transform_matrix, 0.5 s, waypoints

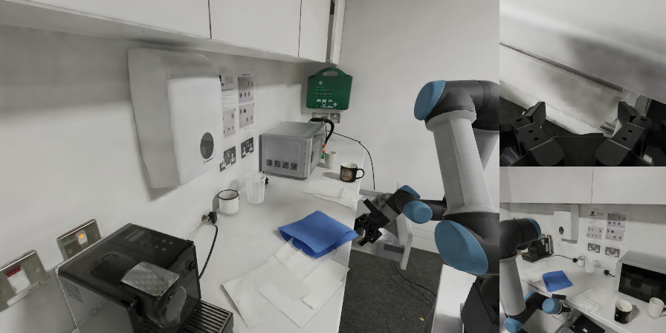R 391 -292 -98, 60 28 -75, 42 -91 0, 85. Camera 412 699 576, 41 -84 -35, -90 -44 -2
matrix: 0.677 0.422 0.603 0.391 0.312 -0.906 0.285 -0.292 0.667 -0.005 -0.745 -0.098; gripper: 0.085

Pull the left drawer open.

matrix: 0.675 0.423 0.604 0.392 0.312 -0.906 0.286 -0.286 0.669 -0.005 -0.744 -0.098
